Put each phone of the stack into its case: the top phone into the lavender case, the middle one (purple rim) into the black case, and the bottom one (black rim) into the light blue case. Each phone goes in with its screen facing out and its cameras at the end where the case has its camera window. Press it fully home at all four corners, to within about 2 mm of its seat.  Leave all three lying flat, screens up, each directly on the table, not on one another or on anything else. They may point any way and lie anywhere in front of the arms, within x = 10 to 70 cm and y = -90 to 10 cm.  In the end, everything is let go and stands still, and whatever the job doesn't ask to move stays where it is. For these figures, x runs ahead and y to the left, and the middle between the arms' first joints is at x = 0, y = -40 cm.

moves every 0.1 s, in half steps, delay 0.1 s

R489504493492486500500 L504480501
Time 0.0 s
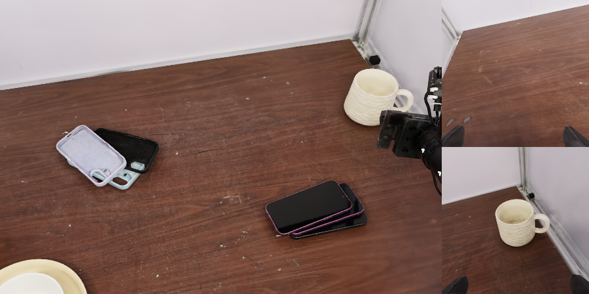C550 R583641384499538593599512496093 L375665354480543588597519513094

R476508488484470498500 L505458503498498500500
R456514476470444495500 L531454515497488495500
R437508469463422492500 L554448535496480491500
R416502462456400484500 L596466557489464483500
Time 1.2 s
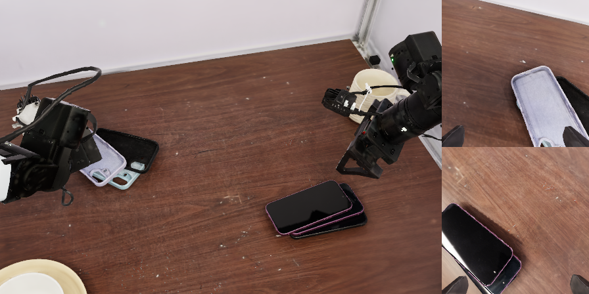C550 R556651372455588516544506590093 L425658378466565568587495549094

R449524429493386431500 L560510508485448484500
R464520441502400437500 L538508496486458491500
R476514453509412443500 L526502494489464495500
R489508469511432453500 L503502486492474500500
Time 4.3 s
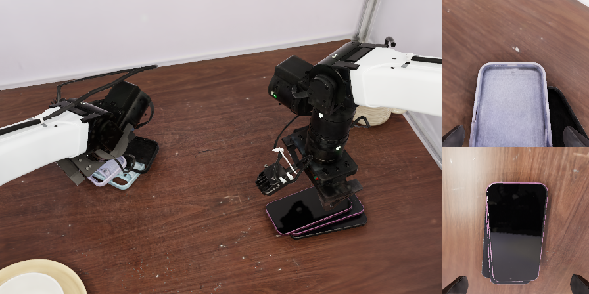C550 R540656360500600496462504593093 L432672389454573551567491574094

L498518498
L498518498
L498516498
L500508500
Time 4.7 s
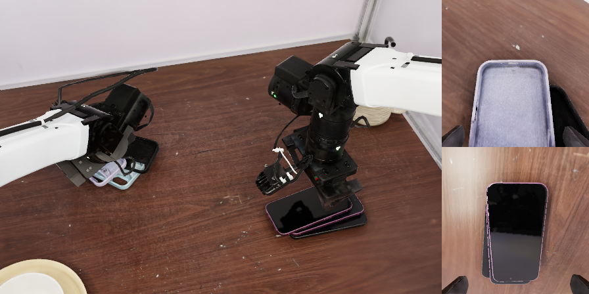C550 R540656360500600496462504593093 L432673388455573551568491573094

hold
hold
hold
hold
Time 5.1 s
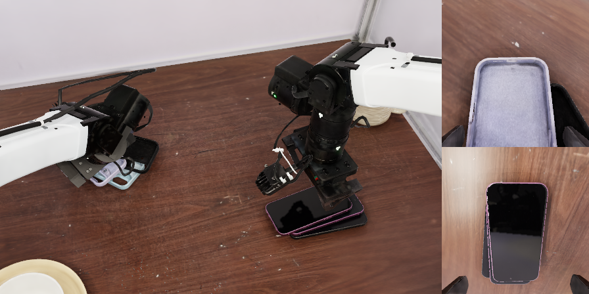C550 R540656360500600496462504593093 L432674389456574551568491573094

hold
hold
R492520498499502496500 L500498500500498500466
R487542495498502489500 L500498500500498500467
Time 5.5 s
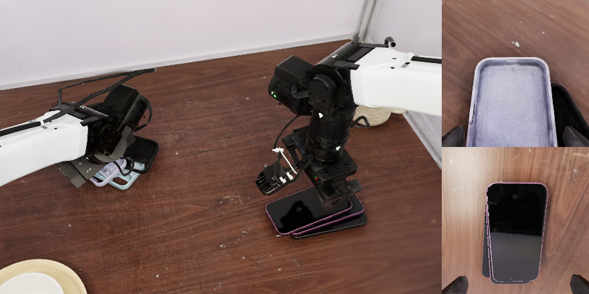C550 R540656360500600496462504593093 L432674389456574551568491573089

R481562492497504487500 L500498500500498500477
R482578490496506483500 L500498500500498500486
R491574494497508487500 L500470500500498500486
R503568495498508489500 L500444500500498500486
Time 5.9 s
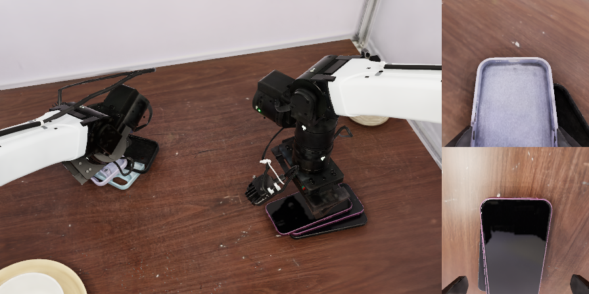C550 R536662359504600496462506592093 L432674389456574550568491573075

R512556492497508493500 L514420501502508500490
R516548491497506493500 L530402503502516498490
R515538489497504493500 L572414498502544502490
R515530489497504493500 L612416497503570503490
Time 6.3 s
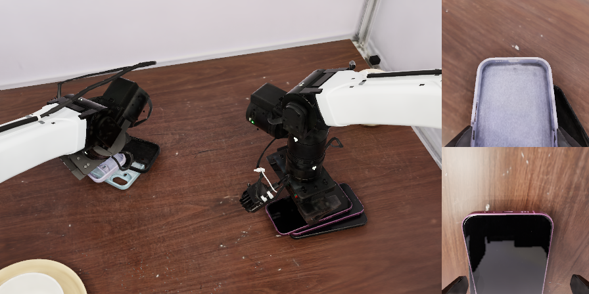C550 R535668360505600496463505593093 L432671388456575549570494571075

R517526488495504493500 L661422496506600501490
R518524486495504493500 L698436496508620502490
R518524486494504492500 L713448499510632502490
R518524484494504492500 L716456504512636503490
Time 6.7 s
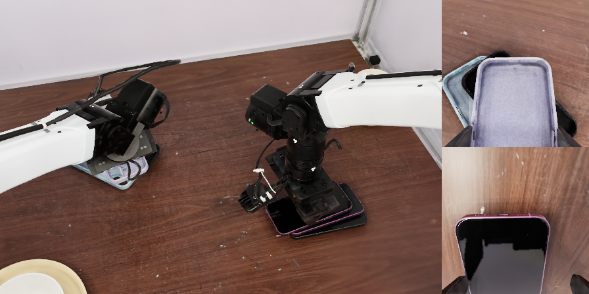C550 R535669360504600497463504593093 L451667386477577560593499536075

R517520488494504492500 L715456504514638501490
R512512491497502495500 L717458502516640500490
R505504497 L708464504519632498490
L697474500517624496490
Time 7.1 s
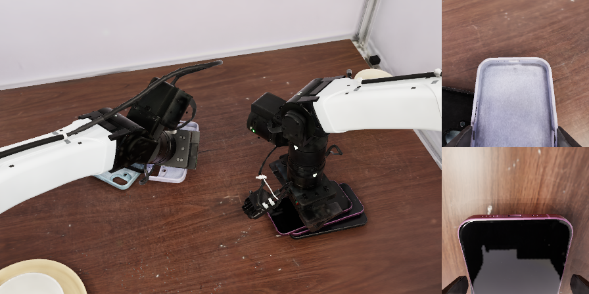C550 R538672358508600494465508593093 L482665387519577561595501469075

L656492490515598497490
L618502486513576497490
L576520482509552498490
L553530485507536495490
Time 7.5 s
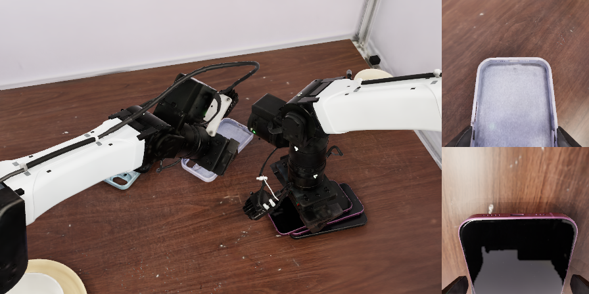C550 R538672358508600494465508593093 L499669388540575552576504435075

L541534493508522494490
L537534498509516490490
L533528499509512490490
L531524499509510490490
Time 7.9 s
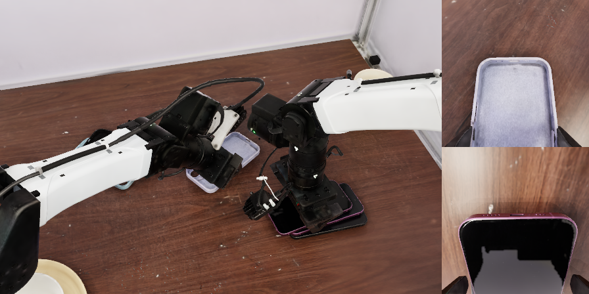C550 R538672358508600494465508593093 L501675387542576549572505431075

L529508500509510490490
L531494501509508490490
L529492500506508491490
L527492498506508491490
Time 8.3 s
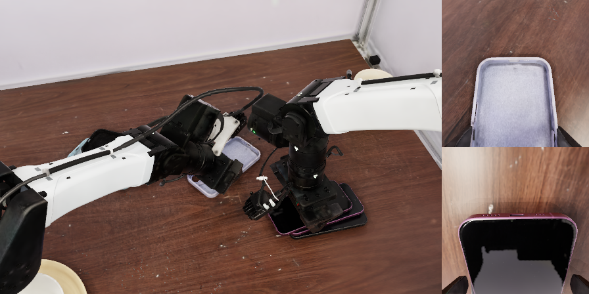C550 R538672358508600494465508593093 L501678387543575550572505431075

L527492498506508491490
L527492498506508491490
L523494497504508493490
L517494496503506495490
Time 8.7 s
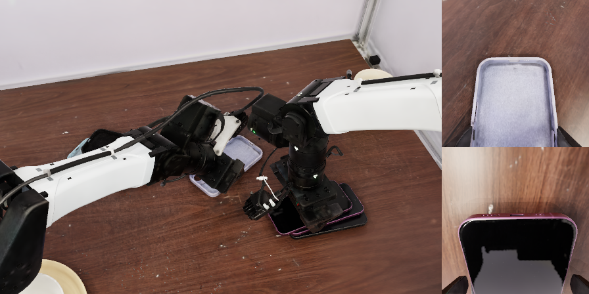C550 R538672358508600495465508593093 L503678388545574550571504430075

L511496496
L504498499
hold
hold
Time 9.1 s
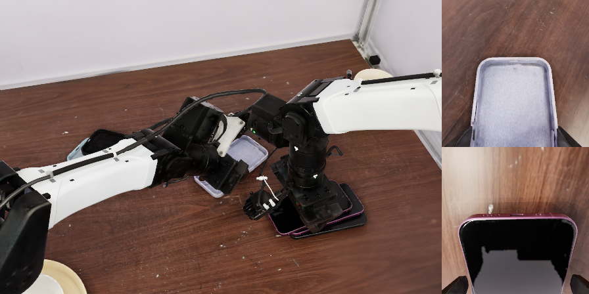C550 R538672358508600495465508593093 L505678387548572550569504428075

hold
L498498500500498500519
L498498500500498500519
L498498500500498500517
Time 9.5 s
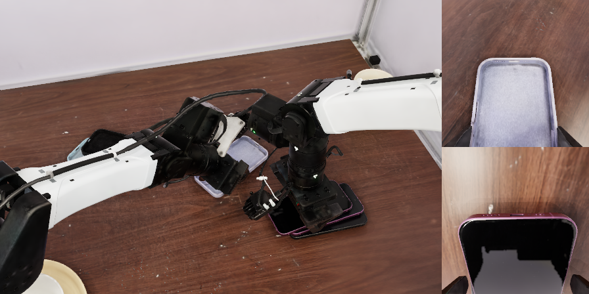C550 R538672358508600495465508593093 L505678387548572550569504428084

L500494500
L500492502
L500492502
R498498502500500500462 L500468502
